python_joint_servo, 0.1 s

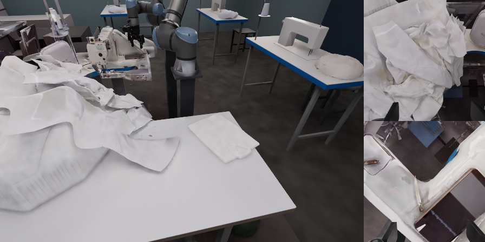R joints -48 -79 -156 -34 90 -6, 273 -243 133, 1 0 -100, 73 -69 0, 87. L joints -45 -54 -110 -87 70 42, 376 361 557, 47 -2 -88, -1 -100 2, 88. Camera 251 1348 616, -17 -77 -62, -98 21 0
right.servo_j([-0.844, -1.386, -2.727, -0.592, 1.568, -0.099])
right.gripper.move(0.087)
left.servo_j([-0.782, -0.939, -1.918, -1.511, 1.216, 0.727])
left.gripper.move(0.088)

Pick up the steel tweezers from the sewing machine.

right.servo_j([-0.832, -1.397, -2.743, -0.575, 1.569, -0.106])
right.gripper.move(0.088)
